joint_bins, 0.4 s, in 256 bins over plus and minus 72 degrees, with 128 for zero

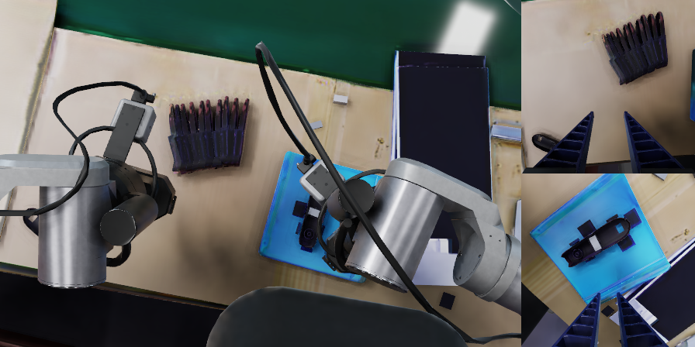R joints -44 -37 55 -118 -45 96 -68, 275 -87 66, 11 10 -99, 80 -60 3, 23. L joints -45 73 -67 -138 37 72 13, 295 207 98, 37 -5 -93, -12 -99 0, 41. Camera 125 22 1117, 20 3 -98, 16 -99 0

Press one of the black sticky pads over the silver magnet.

145 113 116 117 125 129 166 59 128 128 128 128 128 128 128 103
